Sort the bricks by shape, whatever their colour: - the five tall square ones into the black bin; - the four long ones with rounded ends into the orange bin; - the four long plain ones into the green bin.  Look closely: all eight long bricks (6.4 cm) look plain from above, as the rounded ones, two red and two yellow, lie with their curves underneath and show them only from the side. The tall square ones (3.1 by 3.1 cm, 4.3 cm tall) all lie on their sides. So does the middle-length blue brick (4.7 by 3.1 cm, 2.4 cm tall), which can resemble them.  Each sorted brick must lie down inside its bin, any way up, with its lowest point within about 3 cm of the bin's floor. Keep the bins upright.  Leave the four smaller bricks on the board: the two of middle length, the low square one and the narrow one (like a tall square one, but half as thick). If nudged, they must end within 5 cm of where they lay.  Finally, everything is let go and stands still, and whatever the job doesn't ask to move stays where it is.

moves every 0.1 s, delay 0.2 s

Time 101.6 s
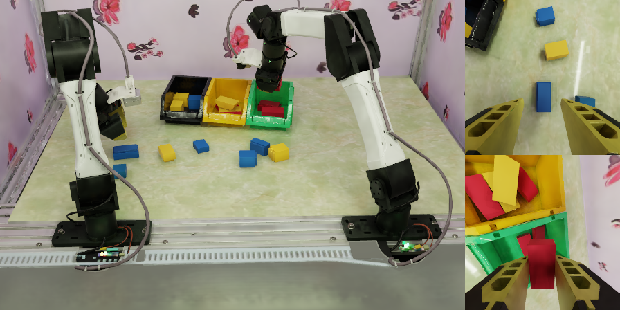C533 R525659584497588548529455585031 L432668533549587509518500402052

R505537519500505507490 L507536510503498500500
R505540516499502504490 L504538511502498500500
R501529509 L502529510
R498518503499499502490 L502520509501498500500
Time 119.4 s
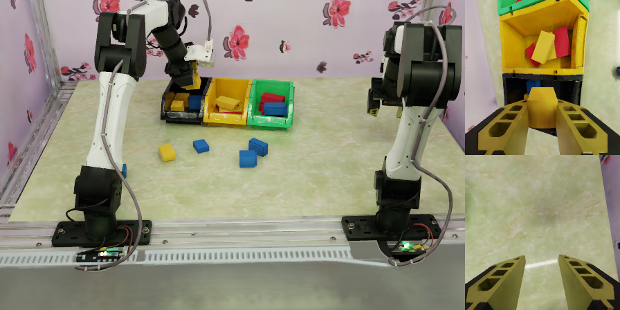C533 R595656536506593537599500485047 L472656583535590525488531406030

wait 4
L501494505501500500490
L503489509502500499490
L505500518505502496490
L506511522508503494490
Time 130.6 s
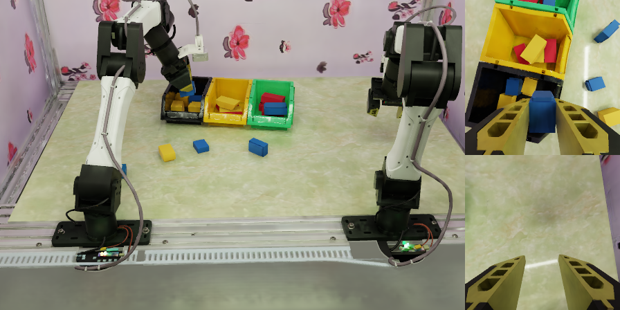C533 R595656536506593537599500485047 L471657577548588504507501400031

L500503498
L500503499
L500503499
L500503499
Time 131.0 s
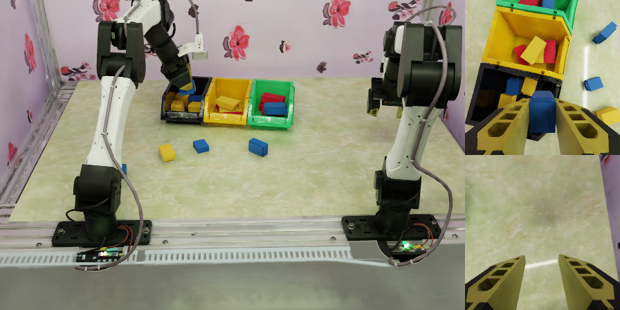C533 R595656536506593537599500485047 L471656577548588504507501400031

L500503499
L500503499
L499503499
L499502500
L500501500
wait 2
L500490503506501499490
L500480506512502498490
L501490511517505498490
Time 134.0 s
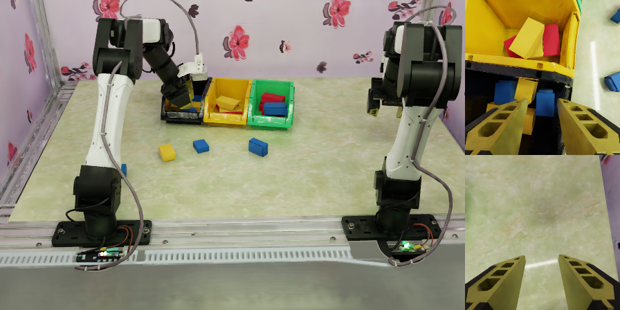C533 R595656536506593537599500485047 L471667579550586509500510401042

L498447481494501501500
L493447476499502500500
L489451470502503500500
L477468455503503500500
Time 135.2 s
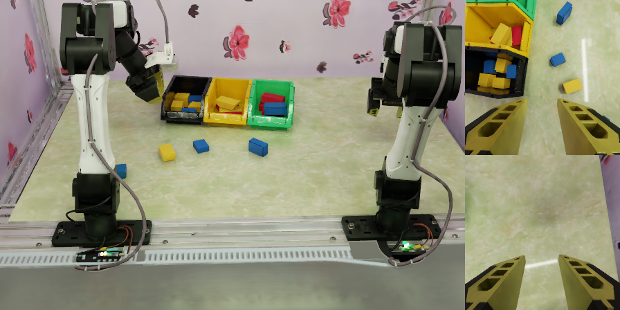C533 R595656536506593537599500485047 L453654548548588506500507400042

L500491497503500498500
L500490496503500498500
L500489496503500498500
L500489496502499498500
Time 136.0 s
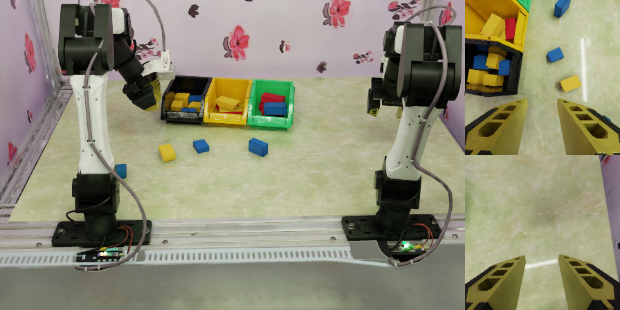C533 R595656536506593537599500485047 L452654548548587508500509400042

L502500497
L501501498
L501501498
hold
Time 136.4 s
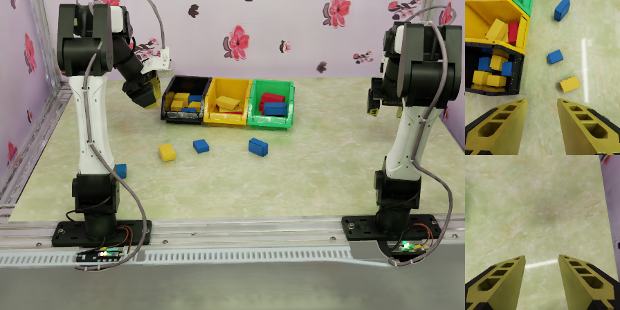C533 R595656536506593537599500485047 L452653547549587509500510400042

hold
hold
hold
hold
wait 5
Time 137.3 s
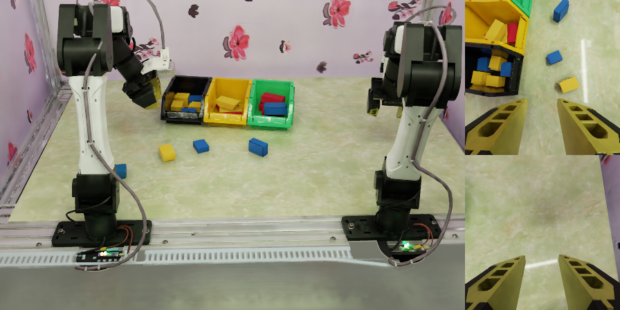C533 R595656536506593537599500485047 L452653547549587508500509400042

hold
hold
hold
hold
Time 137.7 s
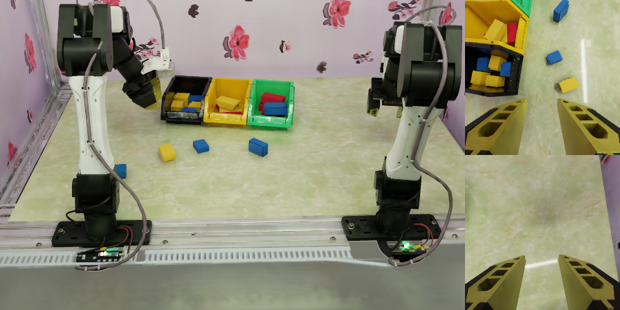C533 R595656536506593537599500485047 L452653547549587508501509400042

done
